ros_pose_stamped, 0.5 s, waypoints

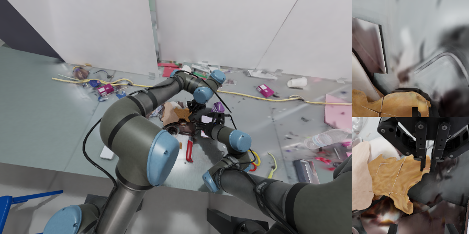R 505 -84 75, 56 44 -70, 29 -90 -34, 46. L 624 -44 18, -7 31 -95, 18 -93 -32, 10. Camera 150 0 764, 49 6 -87, 13 -99 0
right_pose: {position: {x: 0.5052, y: -0.0838, z: 0.0750}, orientation: {x: -0.918, y: -0.082, z: -0.323, w: 0.213}}
right_gripper: {position: 0.0459}
left_pose: {position: {x: 0.6244, y: -0.0441, z: 0.0184}, orientation: {x: -0.983, y: -0.096, z: 0.019, w: 0.159}}
left_gripper: {position: 0.0105}

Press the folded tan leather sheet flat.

right_pose: {position: {x: 0.5050, y: -0.0830, z: 0.0757}, orientation: {x: -0.919, y: -0.082, z: -0.323, w: 0.213}}
left_pose: {position: {x: 0.6244, y: -0.0441, z: 0.0484}, orientation: {x: -0.992, y: -0.094, z: 0.024, w: 0.080}}
left_gripper: {position: 0.0000}
